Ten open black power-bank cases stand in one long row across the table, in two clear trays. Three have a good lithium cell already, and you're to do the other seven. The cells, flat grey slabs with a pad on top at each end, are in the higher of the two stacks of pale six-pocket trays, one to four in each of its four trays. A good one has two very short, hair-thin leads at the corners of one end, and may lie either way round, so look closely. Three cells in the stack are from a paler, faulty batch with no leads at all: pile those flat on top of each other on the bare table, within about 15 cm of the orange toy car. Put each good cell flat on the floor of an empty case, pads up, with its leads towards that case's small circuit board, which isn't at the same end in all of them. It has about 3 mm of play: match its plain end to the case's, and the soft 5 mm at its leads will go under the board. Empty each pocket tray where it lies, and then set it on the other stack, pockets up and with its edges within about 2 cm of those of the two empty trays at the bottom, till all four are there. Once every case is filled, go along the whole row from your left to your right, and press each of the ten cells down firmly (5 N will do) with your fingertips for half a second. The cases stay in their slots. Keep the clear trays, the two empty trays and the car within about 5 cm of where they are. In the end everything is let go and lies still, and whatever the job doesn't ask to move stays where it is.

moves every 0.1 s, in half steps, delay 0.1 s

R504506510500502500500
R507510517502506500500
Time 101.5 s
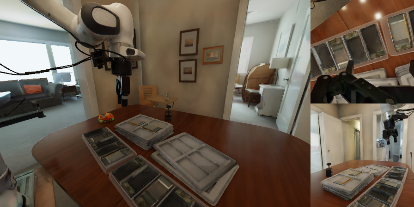C517 R467539364496598481459516590088e378439307

R515526544504516499500
R521540570506526499500
R531558604510542500500
R541570631512554500500
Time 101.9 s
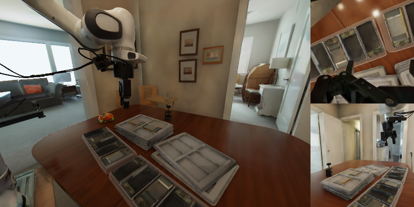C517 R469543369496598483466515593088e381439309

R552580648514566500500
R557586655516574499500
R557588657516580497500
R557586657517584495500
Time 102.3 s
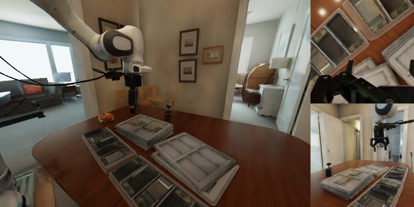C517 R475554388495600493497507600088e394440320

R557584657515582494500
R556582659515580494500
R554582651513572492500
R553582645511566492500
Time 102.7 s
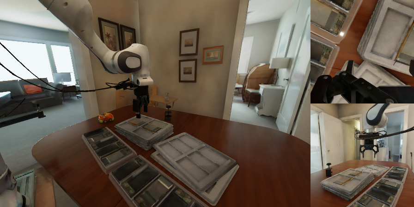C517 R482567410499600502537498593088e408446332

R552580625507550493500
R551578607503538493500
R547570582499524496500
R542564562499514496500
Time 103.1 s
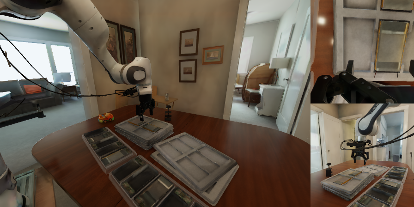C517 R486580427502600507559493580088e418454344

R535548541500508498500
R528534526
R523516515
R518504511
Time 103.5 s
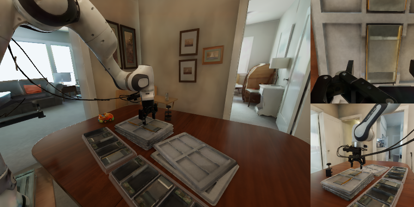C517 R489588433502600507562493578088e423460350

R513496508
R511494506
R511494506
R509496505
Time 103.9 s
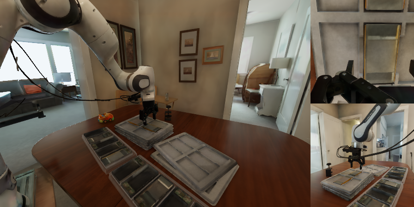C517 R490588433503600507562493578088e423461351

R509498505
R506500501
R502502502
R502502500
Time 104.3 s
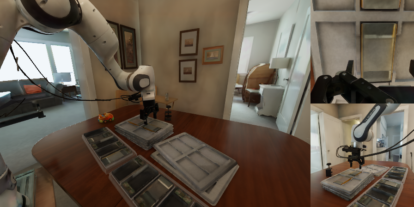C517 R491588434504600507563492577088e423461351

hold
hold
hold
R497498496
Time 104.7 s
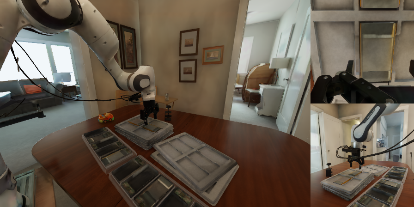C517 R491588434504600507563492577088e423462351

R498498498
hold
hold
hold
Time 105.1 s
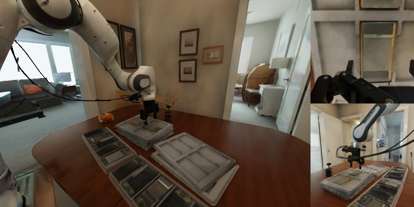C517 R491588434504600506563493577088e424462351

hold
R498510500
R498522502
R499542504
R501558506
R506556509
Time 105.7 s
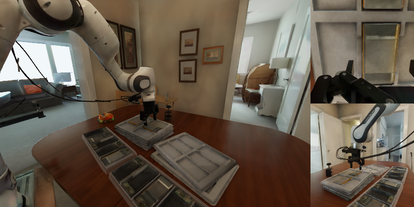C517 R490591434503600505563494578088e424463352

R508548513
R510530513
R510514513
R510504511
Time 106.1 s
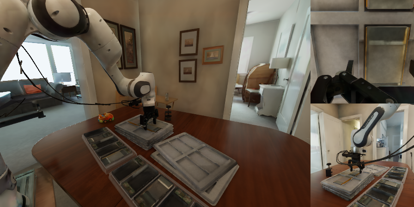C517 R490597434502600505563495578088e426466354

R509500509
R507502507
R507504505
R505504505
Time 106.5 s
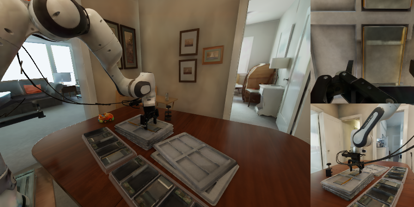C517 R491597434503600505563494578088e426466355

R503504504
hold
hold
hold
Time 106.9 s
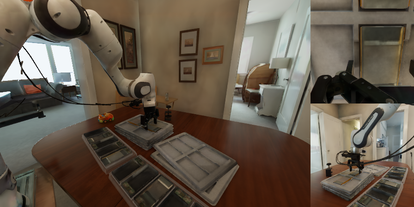C517 R491598435504600506563493577088e426467355

hold
hold
R500500498498500498500
R500502498496502499500
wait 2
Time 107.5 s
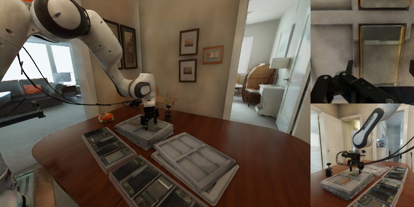C517 R491598435505600506563493577088e426467355

hold
hold
R502500498
hold
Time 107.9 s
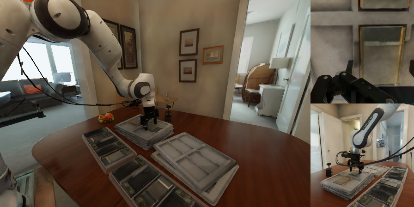C517 R491598435505600505563493577088e426467356

R500498500500500500460
R498498500500500500460
R498500500500500500460
R498500500500500500468
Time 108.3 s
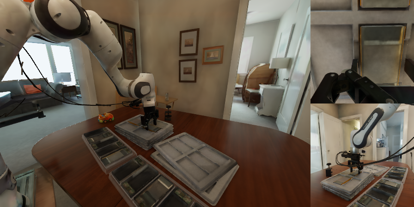C517 R491598435505600505564493577071e426467356

R498500500500498500477
R500500500502500500483
R500500500502500500483
R500500500502500500484
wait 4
R500488500
R500476500
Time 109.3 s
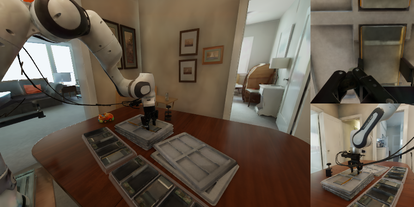C517 R491598435505600505563494577060e426467356

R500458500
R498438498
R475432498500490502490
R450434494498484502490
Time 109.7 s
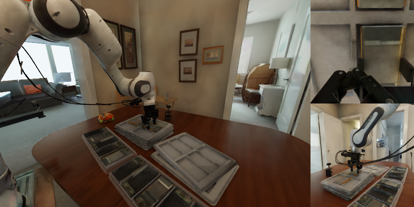C517 R492595436506600506563492577060e425466355

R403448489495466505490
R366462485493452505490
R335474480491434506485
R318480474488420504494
